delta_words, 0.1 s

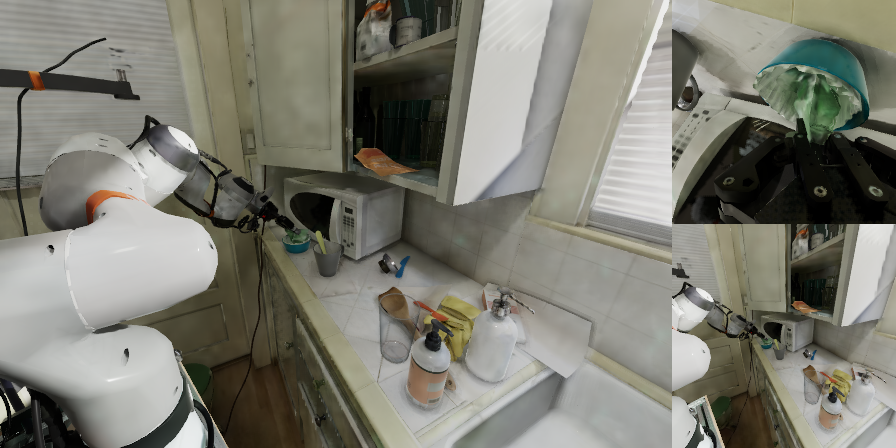R -165 436 1017, 75 66 7, -41 37 83, 19. Camera 511, 0 37 93, 100 0 0

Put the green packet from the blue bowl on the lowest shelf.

R up 32 tipaway 0 close 19
